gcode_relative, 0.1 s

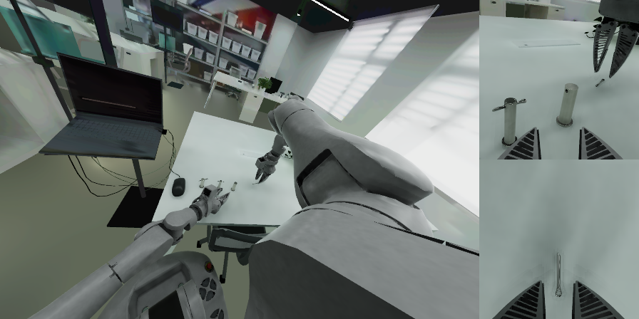R 370 -634 37, 1 0 -100, 99 -15 1, 29. L 365 -356 51, 36 -86 -37, -89 -43 15, 40. Base. Head -38 45. Camera 51 -15 659, 53 -59 -61, -53 -79 31

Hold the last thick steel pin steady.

T1 G91 G1 X0.0 Y0.0 Z0.0 A0.1 B0.0 C-0.2 S31.3
T2 G91 G1 X1.1 Y-1.6 Z0.7 A-0.2 B0.2 C-0.4 S42.0
